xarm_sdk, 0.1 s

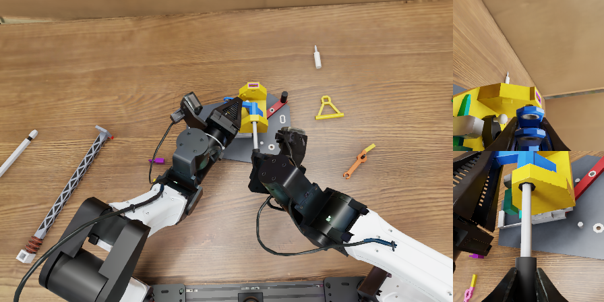R 272 -19 158, 69 36 -63, -2 -86 -51, 15. L 392 23 164, 85 -49 -18, 0 -34 94, 16. Camera 34 27 900, 33 2 -94, -4 -100 -4
right.set_servo_cartesian([271.9, -19.0, 157.9, -141.1, -35.8, -26.8])
right.set_gripper_position(133)
left.set_servo_cartesian([391.5, 23.1, 164.5, 100.6, -16.7, 56.8])
left.set_gripper_position(147)

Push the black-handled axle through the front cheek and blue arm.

right.set_servo_cartesian([277.8, -20.0, 157.8, -141.2, -35.5, -26.8])
right.set_gripper_position(0)
left.set_servo_cartesian([391.5, 23.0, 165.8, 100.0, -16.7, 56.5])
left.set_gripper_position(0)
